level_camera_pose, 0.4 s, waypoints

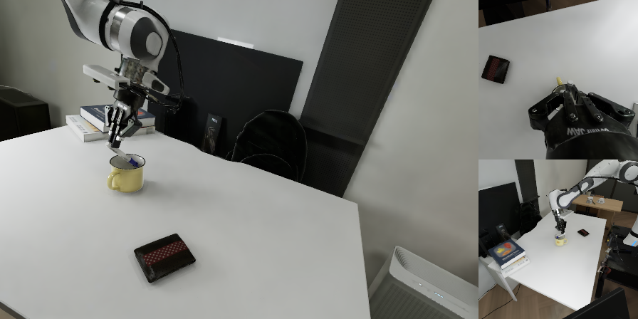R -279 325 641, -20 94 -26, -81 -2 58, 14. Camera 478, 9 43 90, 98 -20 0
R430581410480594474419498558014

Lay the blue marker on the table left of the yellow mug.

R430568407479594472420500560000
